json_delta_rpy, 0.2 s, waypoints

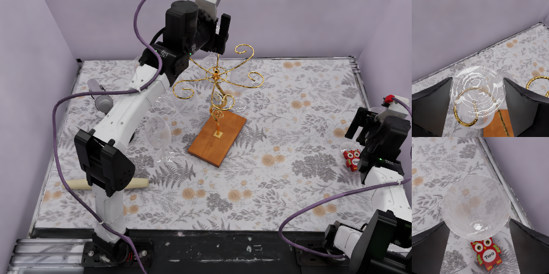R 328 -442 152, 86 -34 -37, -37 -93 -1, 79. L 509 16 370, 86 -47 -23, -48 -88 -3, 68. Camera -169 26 934, 52 2 -86, 0 -100 -3

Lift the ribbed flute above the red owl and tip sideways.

{"right": {"position": {"x": 6.7, "y": 0.8, "z": 12.2}, "rotation": {"roll": -1.0, "pitch": -1.5, "yaw": 0.6}, "grip": 0.43}, "left": {"position": {"x": 3.3, "y": 13.7, "z": 17.5}, "rotation": {"roll": -3.0, "pitch": -1.8, "yaw": 1.1}, "grip": 0.61}}
